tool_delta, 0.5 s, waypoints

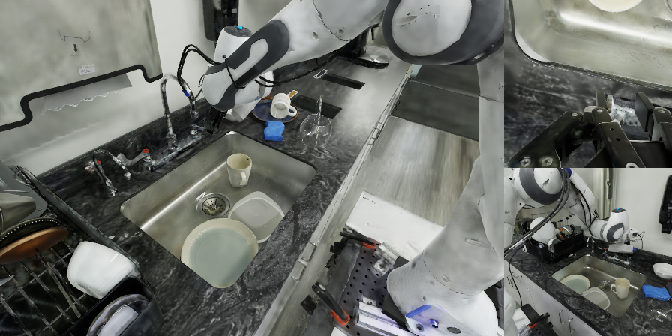R -102 456 727, -23 94 25, -44 13 -89, 33. Camera 542, 4 66 75, 100 -7 0

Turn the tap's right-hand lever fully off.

R490458509500499468499
